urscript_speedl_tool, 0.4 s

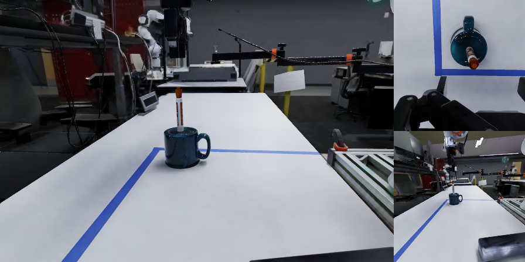R -47 7 662, 0 100 0, -13 0 -99, 88. Camera 293, -1 29 96, 100 2 0

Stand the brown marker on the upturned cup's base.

speedl(in_tool([-0.001, 0.000, -0.001, 0.00, 0.00, 0.00]), a=5)
rq_move(1)
